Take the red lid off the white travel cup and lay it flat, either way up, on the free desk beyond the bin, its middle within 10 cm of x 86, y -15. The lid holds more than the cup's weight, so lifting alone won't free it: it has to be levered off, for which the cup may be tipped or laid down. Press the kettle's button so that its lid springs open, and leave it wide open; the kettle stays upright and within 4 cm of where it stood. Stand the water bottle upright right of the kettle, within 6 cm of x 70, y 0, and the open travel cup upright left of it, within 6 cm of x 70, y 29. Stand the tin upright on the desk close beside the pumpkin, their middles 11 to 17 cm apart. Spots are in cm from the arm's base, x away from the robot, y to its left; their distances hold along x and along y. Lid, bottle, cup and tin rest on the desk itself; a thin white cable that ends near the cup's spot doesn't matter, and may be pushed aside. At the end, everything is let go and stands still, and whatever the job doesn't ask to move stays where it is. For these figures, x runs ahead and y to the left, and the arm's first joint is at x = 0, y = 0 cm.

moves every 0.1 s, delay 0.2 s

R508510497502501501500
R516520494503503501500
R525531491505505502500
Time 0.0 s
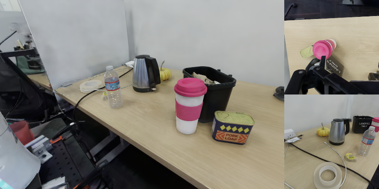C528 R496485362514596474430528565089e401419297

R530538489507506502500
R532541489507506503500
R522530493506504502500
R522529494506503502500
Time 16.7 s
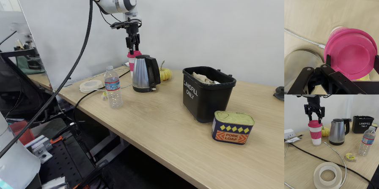C528 R487547479503600505539495592074e443457365

R501533494504500499490
R502531497504500499490
R502529498504500499490
R502527497504500499490
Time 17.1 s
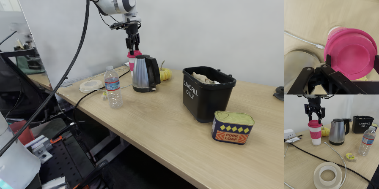C528 R487547479504600509538491592074e443455364

R502526498505500498490
R502526499505500498490
R502526498505500498490
R502526498504501499490
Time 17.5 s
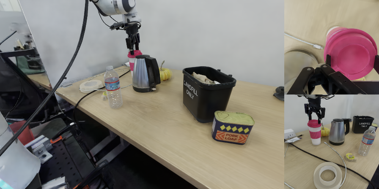C528 R487547480505599511538488592074e442454363

R502524497504501499490
R501525496504501499490
R501523495504500499490
R500523493503500499490
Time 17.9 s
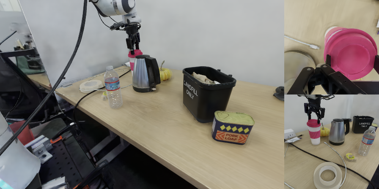C528 R488546481506599514538485591074e442453363

R499524492503500499490
R499524492503500499490
R499525493504500499490
R499525493503500499490
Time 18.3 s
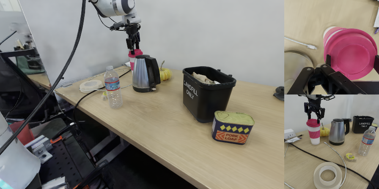C528 R488546482507598517538482591074e442452362

R499526492
R499527491
R499527492
R500500500
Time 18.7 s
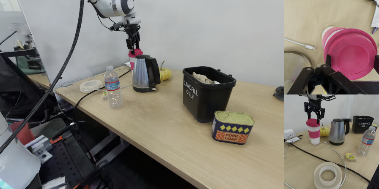C528 R488546482508598519537479590074e442451361

hold
hold
hold
R499502499
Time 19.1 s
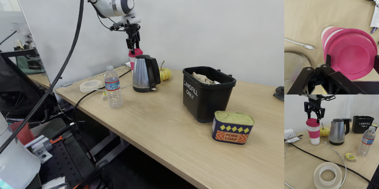C528 R489545482509598520537479590074e442451361

R499502499
R499502499
R499502499
R499502499
R499502499
R499502499
R499502499
R499502499
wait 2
R500491500
R500480500
R500470500
R500461499
R500466500
R500475500
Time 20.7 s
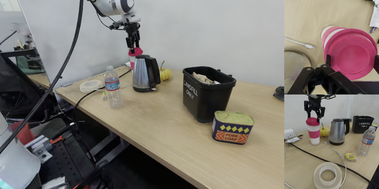C528 R489543482509598519537479590074e441450360

R499486500
R499493500
R499495501
R500495501
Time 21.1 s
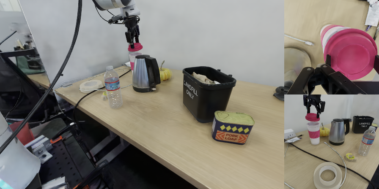C528 R489537482510598519537478590074e441448359

R500495501
R500497501
R499499501
hold
